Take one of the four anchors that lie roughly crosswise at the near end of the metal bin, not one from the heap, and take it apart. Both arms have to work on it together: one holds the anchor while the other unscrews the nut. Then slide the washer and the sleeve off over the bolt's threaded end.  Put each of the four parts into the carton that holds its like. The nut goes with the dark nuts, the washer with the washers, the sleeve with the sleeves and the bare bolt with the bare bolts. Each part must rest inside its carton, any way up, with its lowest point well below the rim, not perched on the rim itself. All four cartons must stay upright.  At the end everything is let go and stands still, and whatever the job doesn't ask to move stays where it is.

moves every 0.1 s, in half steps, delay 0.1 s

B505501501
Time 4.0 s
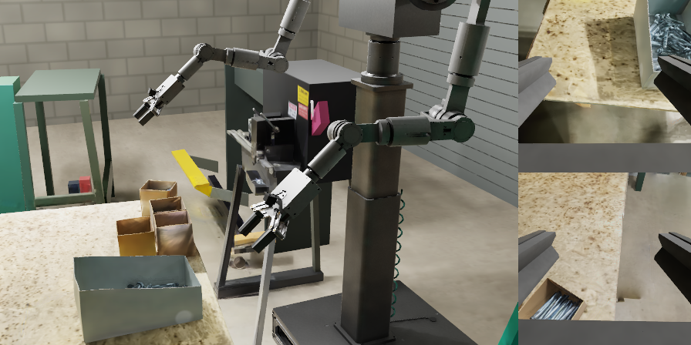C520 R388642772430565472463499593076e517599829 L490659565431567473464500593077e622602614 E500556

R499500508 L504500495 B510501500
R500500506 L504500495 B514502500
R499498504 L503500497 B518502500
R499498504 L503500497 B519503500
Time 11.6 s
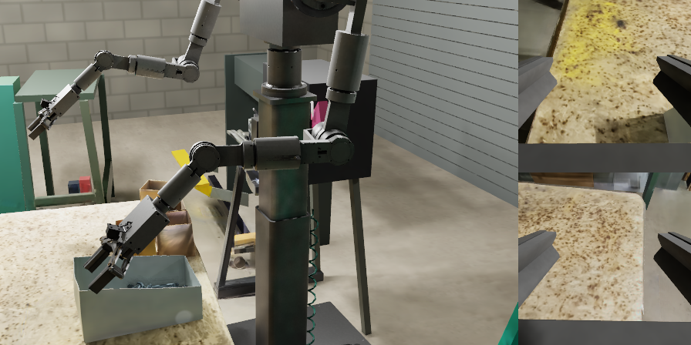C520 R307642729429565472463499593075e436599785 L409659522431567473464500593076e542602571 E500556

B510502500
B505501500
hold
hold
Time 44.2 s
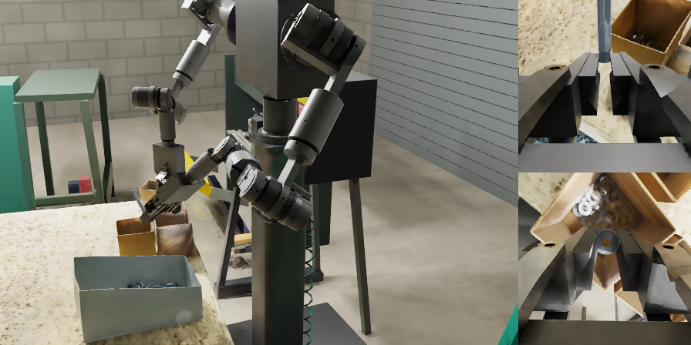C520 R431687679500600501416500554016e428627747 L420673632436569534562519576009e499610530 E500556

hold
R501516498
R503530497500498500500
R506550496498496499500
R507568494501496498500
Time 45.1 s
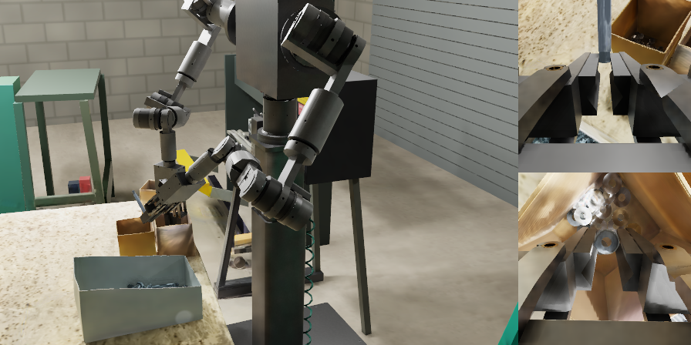C520 R432704677501600500415500552016e431629750 L420673632436569534562519576009e499610530 E500556

R502532501e492502510
R502530501e490502509
R499522502
R500516500
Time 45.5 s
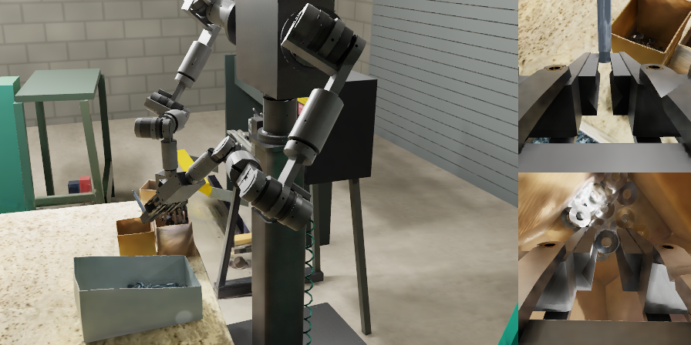C520 R432710677501600500415500552016e431630751 L420673632436569534562519576009e499610530 E500556

R500508500500500500514
R500502500500500500507
hold
hold
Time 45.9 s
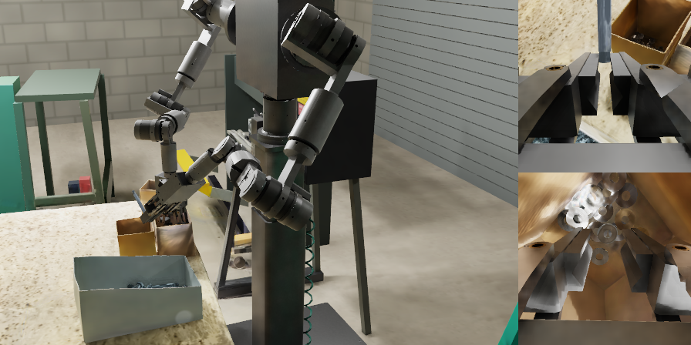C520 R432712677501600500415500552025e431630751 L420673632436569534562519576009e499610530 E500556

hold
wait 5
R500484500
R500468500
R498440499
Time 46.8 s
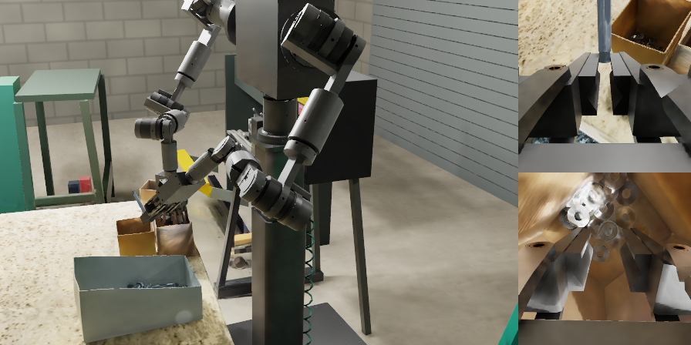C520 R432710677501600501415500552024e430629751 L420673632436569534562519576009e499610530 E500556

R499416497
R494410493494500498500
R489408491491498494500
R470410477484498487500
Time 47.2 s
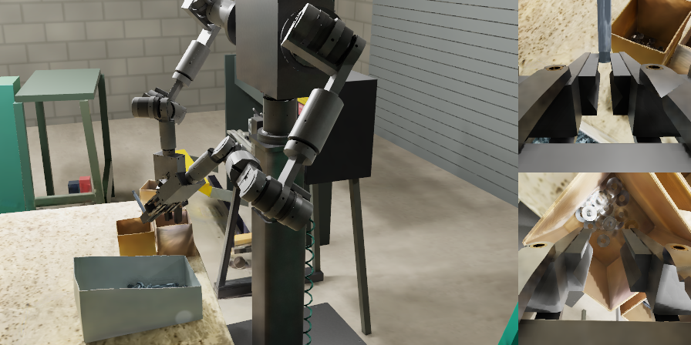C520 R432692676502600498414503552024e426627749 L420673632436569534562519576009e499610530 E500556

R455412461474498479500
R445412454469500475500
R441414453466500471500
R440416450464498471500
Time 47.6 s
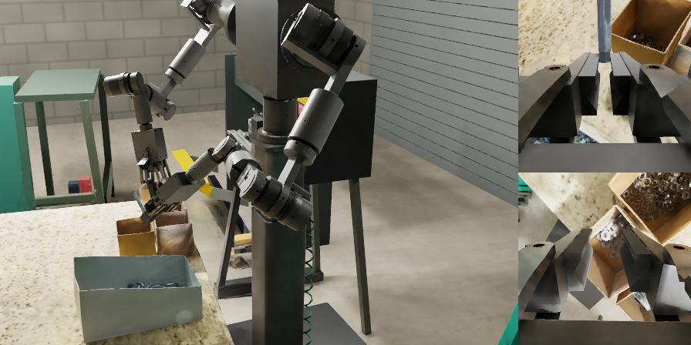C520 R422672668519596479416527547024e417624751 L420673632436569534562519576009e499610530 E500556

R440418450466498471500
R439424448463500468500
R439432448460498465500
R460458449468498472500
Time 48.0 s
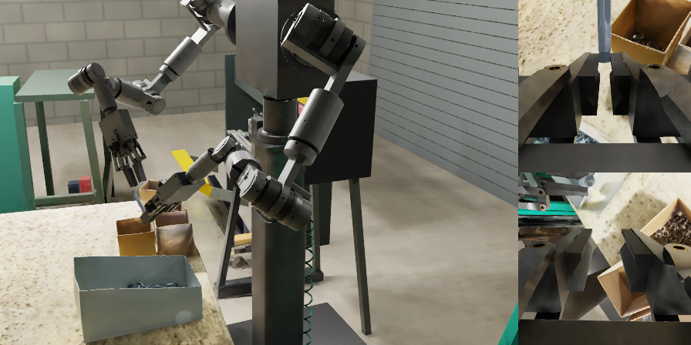C520 R410655657541579455425557533024e408619753 L420673632436569534562519576009e499610530 E500556

R483486452477500478500
R508512458484500487500
R525530465494502493500
R526532472
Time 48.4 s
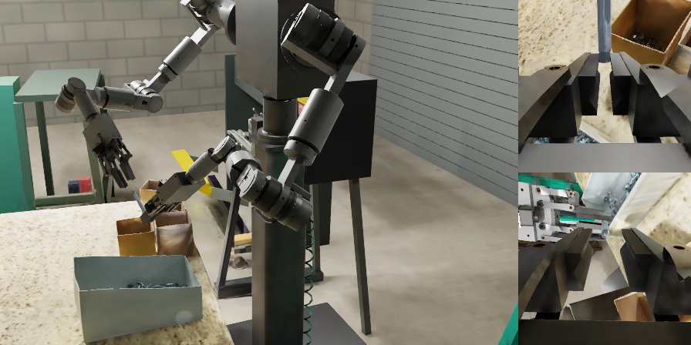C520 R406653647550565443434571523024e407618752 L420673632436569534562519576009e499610530 E500556

R522528477
R520524478
R519524480
R515518484
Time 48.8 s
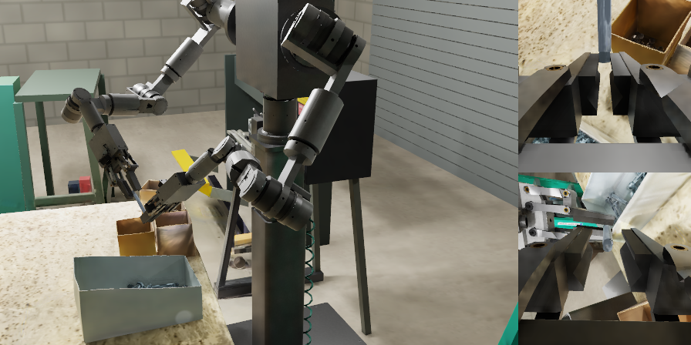C520 R411659642551564443435572523024e411620749 L420673632436569534562519576009e499610530 E500556

R511512489
R504506495
hold
hold
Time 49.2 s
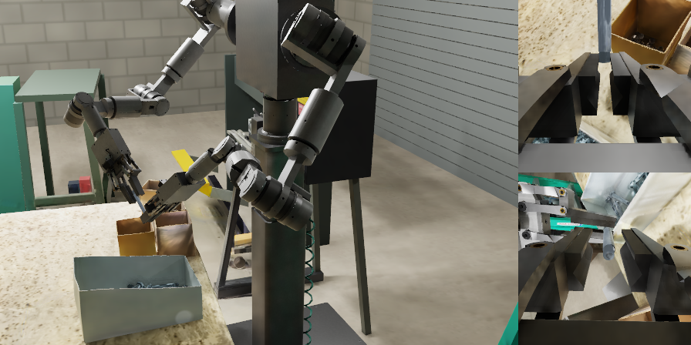C520 R413661640551564443435572523024e412620748 L420673632436569534562519576009e499610530 E500556

hold
R500502500498500499476
R500502500498500499476
R500502500500500500487
hold
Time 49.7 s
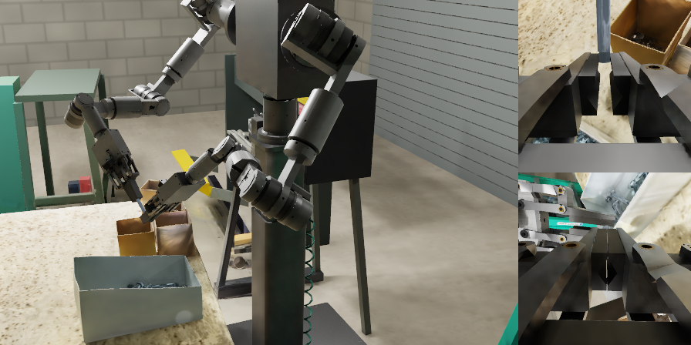C520 R413661640551564443435572523001e413620749 L420673632436569534561519576009e499610530 E500556

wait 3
R497496503
R493492508
R488484514
R481478520
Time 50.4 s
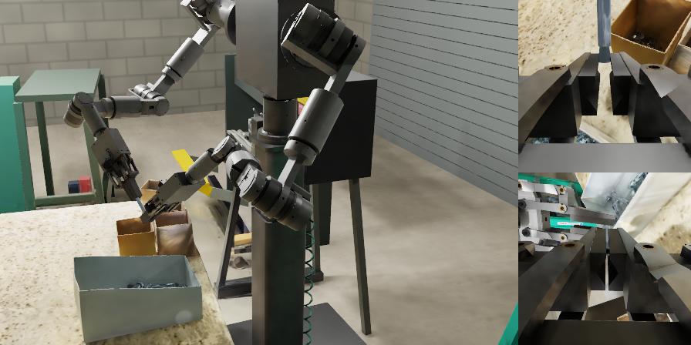C520 R412660641551564443435572522001e412620749 L420673632436569534561519576009e499610530 E500556

R474472528 Le510510506
R472466532 Le512512507
R472464532
R469466533
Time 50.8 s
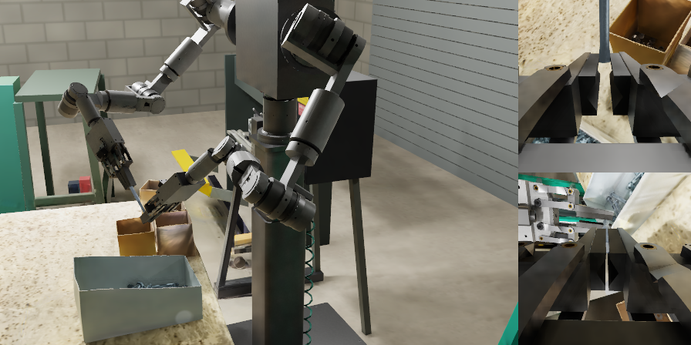C520 R407653647551564443435572522001e408619752 L420673631436569534562519576009e500611530 E500556

R472470536
R478474539
R499500556504500506499 L500498506487512506492
R517524569507502509499 L499498513477524510492e475494509
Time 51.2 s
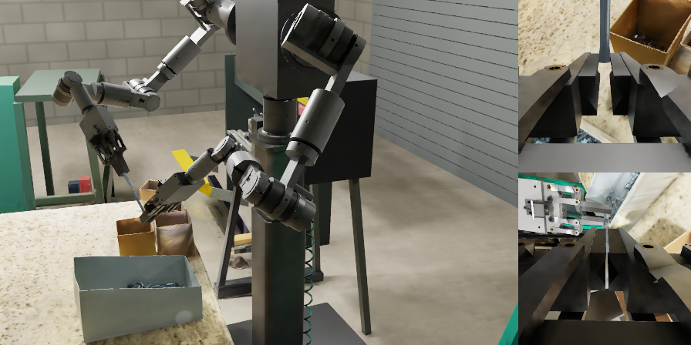C520 R402647655550565443434572522001e405618757 L420673631436569533562522575009e499611530 E500556

R529540578507504509498 L494494521462540515492e450480512
R533544583507504509499 L494492526449554518492
R534544585507504509498 L491486529449558520492
R533544585507504509499 L491486529449558520492
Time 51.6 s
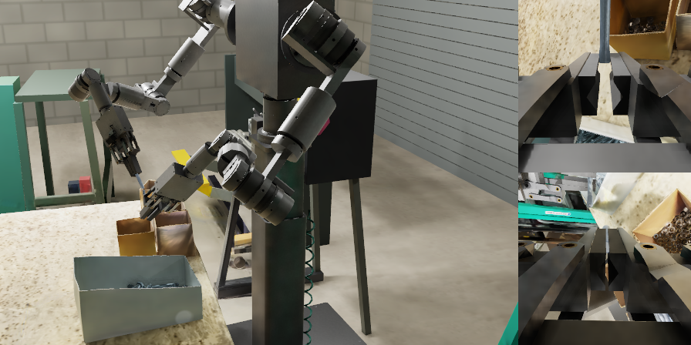C520 R408654671544571445429565527001e411626771 L419671635438572531577549540009e488605533 E500556

R533544585507504509499 L492488531449558520492e428460538
R534546585509504510499 L490492535449558518492e435464543
R534546585509504510499 L490494539451560519492
R531544582507502509498 L490494541451560519492
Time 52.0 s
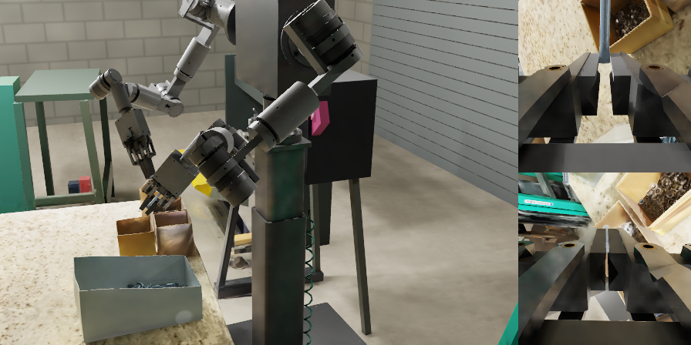C520 R416663689537577448425558532001e421631788 L418670642441575529573565480009e471595542 E500556

R529546572506502507499e558510565 L490494539450560516492
R526546563505502504499e558506558 L491494544450562516492
R521540545505502504499 L489496543452564517492e450446564
R513534531 L491498544455564516492e460450561
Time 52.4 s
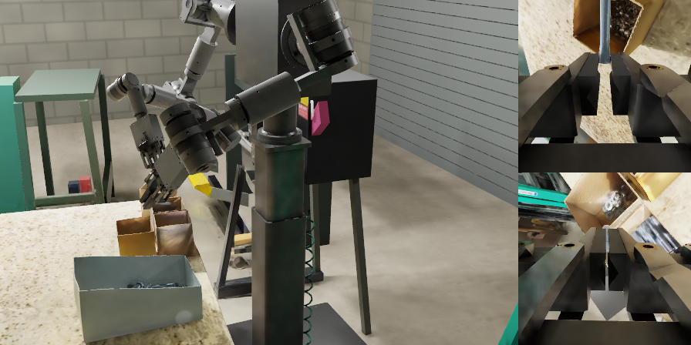C520 R421672704532581451423553536001e432632802 L416669650444579526542554427009e456580555 E500556

R508520518 L493502545457564515492
R502506505 L492502546455566516492
L490502546455564516492
L491502548455564514492
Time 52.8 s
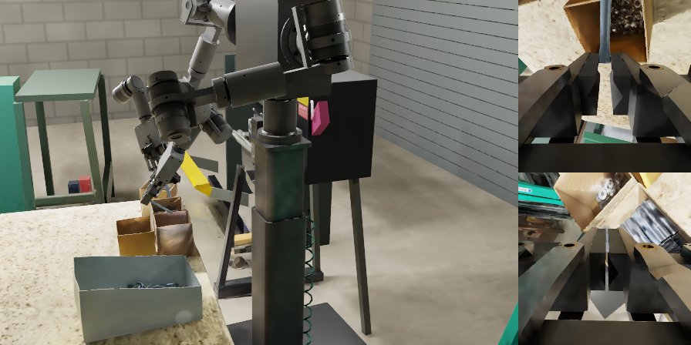C520 R423676707531581451423552537002e436632806 L414670660448581525493525403009e447566570 E500556

L494502536466550510492e489452569
L495500528477534508492e496474546
L500502515490516504492
L502500505
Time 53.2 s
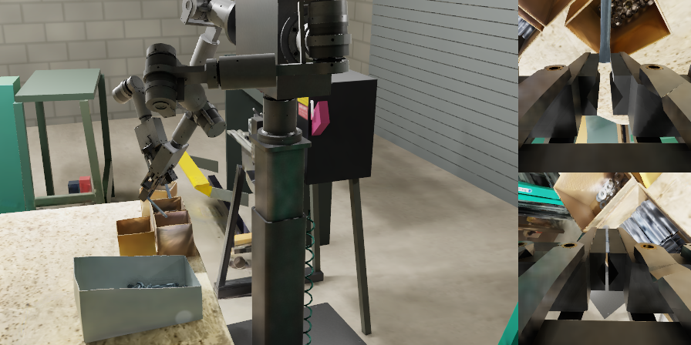C520 R423676707531581451423552537002e436632806 L413670666449583522460500408009e445556584 E500556

hold
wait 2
R502512501
R501522503
R502536501
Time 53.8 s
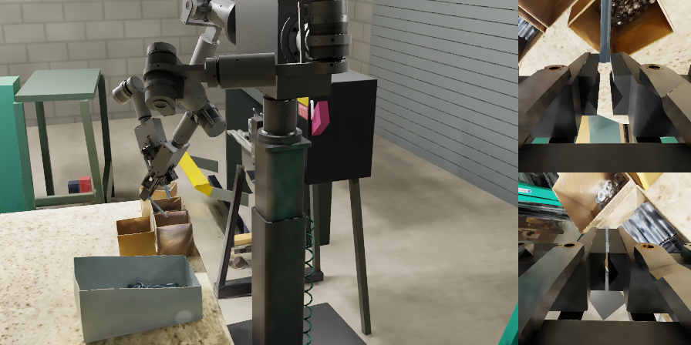C520 R422677707531581451423552537002e436632806 L413670667449583523459500409009e445555585 E500556

R504546501
R504546501
R502544501
R502536501
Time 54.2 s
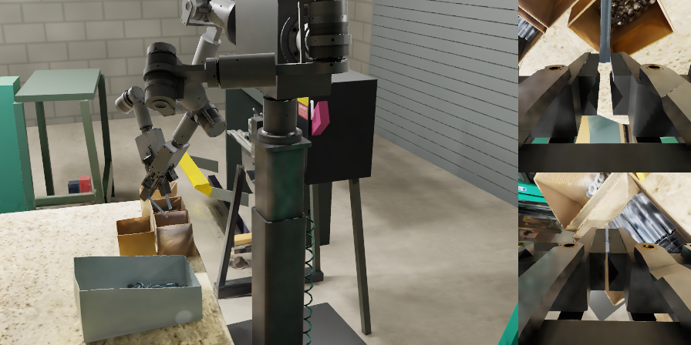C520 R422686707531581451423551537002e439632808 L413670667449583523459500409009e445555585 E500556

R502530501
R500522500
R500514500
R500506500
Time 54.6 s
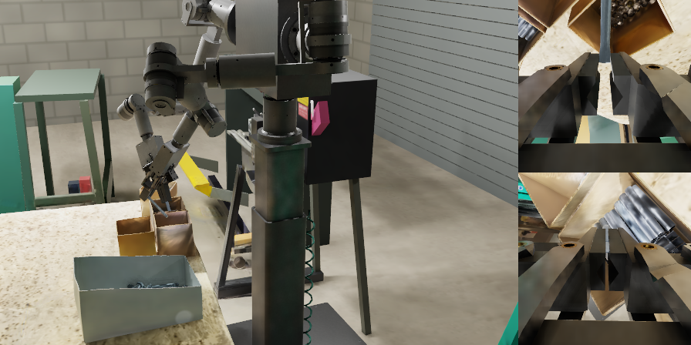C520 R423691707531581451423552537002e441633808 L413670667449583523459500409009e445555585 E500556

hold
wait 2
R500502500500502500514
R500502500500502500512
R502502501500500500511
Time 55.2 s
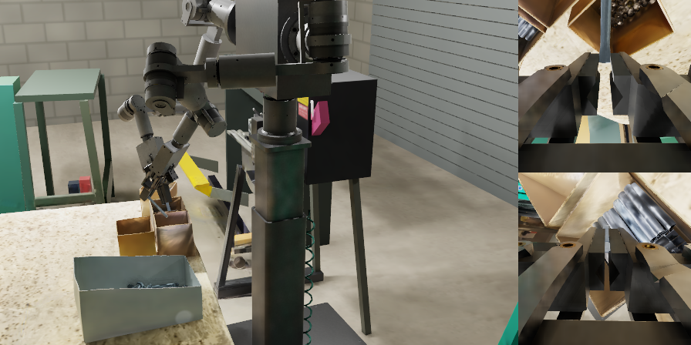C520 R423692707531582451423552537007e442633808 L413670667449583523459500409009e445555585 E500556

hold
hold
hold
hold
R497490503
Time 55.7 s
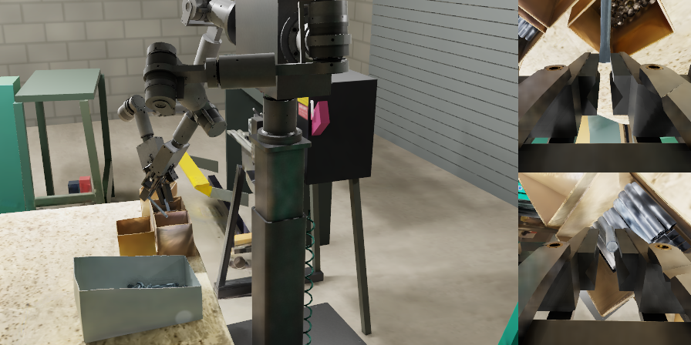C520 R423692707531582451423552537012e442633808 L413670667449583523459500409009e445555585 E500556

R495478507
R493458512 L497500507
R490440515 L498502514
R485436522 L493502538
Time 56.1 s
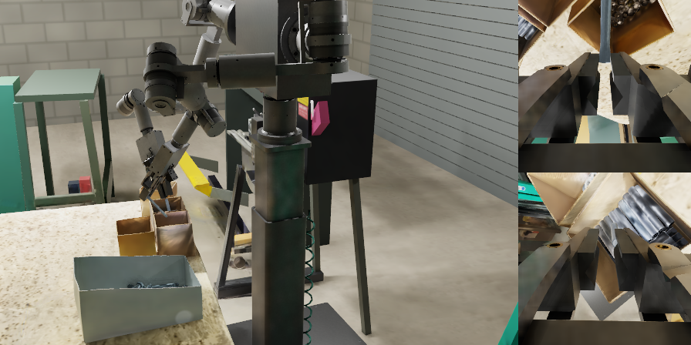C520 R422685709531581451423552537012e440632810 L413670667449583523459500409009e445555587 E500556

R482438529 L492502563
R470452548 L490502578
R460466568 L491504585e515526569
R452474580 L493504588e520534567
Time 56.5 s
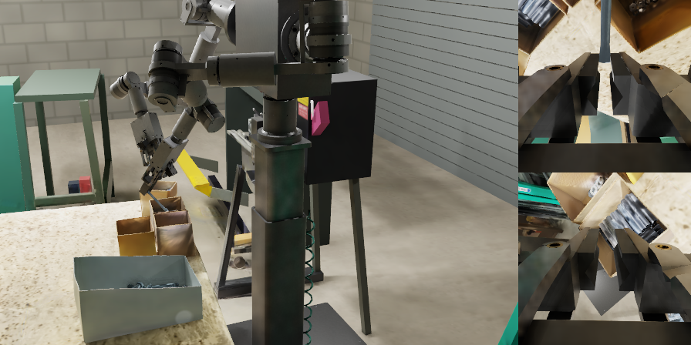C520 R417673717531581451423552537012e434629814 L411671681449583522459499409009e447556599 E500556

R449478587 L491504587501496498492
R451480588 L493506575
R452480586 L495504565
R464486563 L499502540e516530524
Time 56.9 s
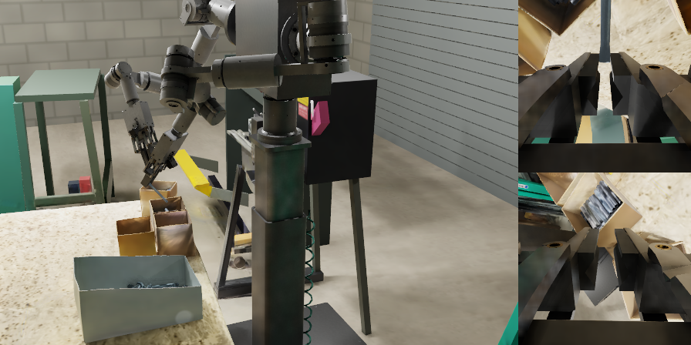C520 R406668735531581451423552537012e430622826 L408671698449583522460500408009e451561612 E500556

R477492540 L501502518e508532501
R490496520 L502504505
R496500505
hold
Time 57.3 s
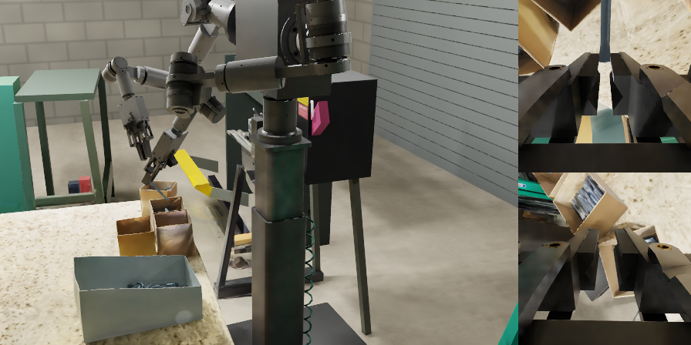C520 R401666743530581451423551537012e429618832 L409672702449584522461500408009e453564615 E500556

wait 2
B502496495
B502491490
B503487485
B503483483
B503481481
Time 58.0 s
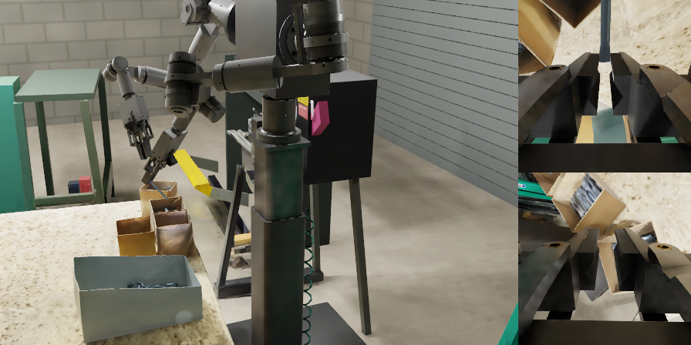C520 R401666746530581450423551538012e430618834 L408672705450584522460500409009e451564617 E500556

B503480480
B503480480
B503480480
B503481480
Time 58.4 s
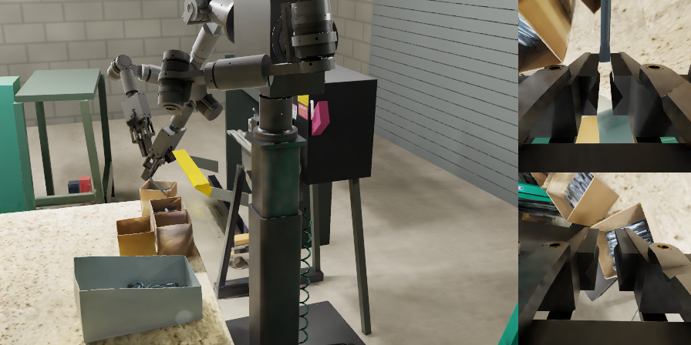C520 R401666755528581449425551541012e432618841 L406672713451584524456500410009e446564624 E500556

B503481480
B503481480
B503481480
B503480480
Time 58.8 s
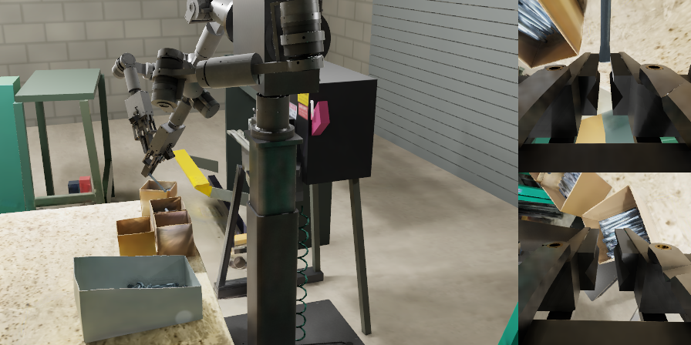C520 R401666763526581448426551544012e436618849 L405672722451584526453500412009e442564631 E500556

B503480479
B503480479
B503480479
B503481480
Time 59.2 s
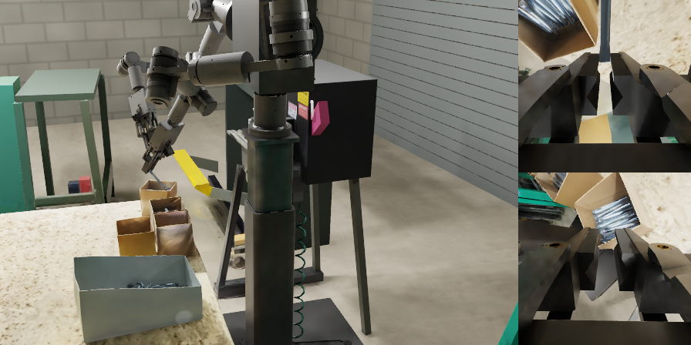C520 R401666772524581447428551546012e439618857 L404672730452584528450500413009e437564639 E500556

B503481480
B503481480
B502481480
B502481480
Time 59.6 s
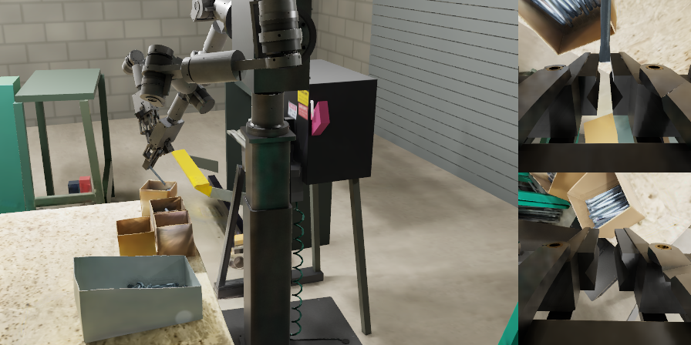C520 R402666781522581446430551549012e443618864 L403672739453583529447500415009e433564646 E500556

B502480480
B502480480
B502480480
B501485485
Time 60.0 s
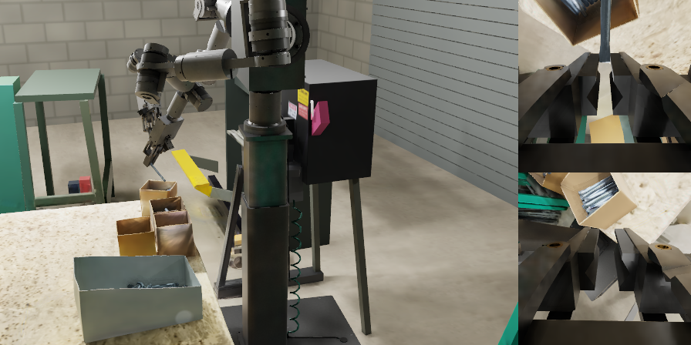C520 R403666789520581446431551551012e446618871 L402672748455583531444500417009e429564654 E500556

B500490490
B499495494
hold
hold
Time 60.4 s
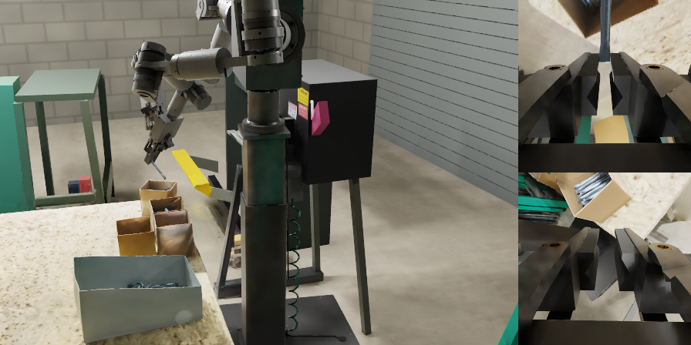C520 R404666795519581445433551553012e449618875 L402672753455584532442500419009e427565658 E500556

hold
hold
L500514500
L499528504
L501546504
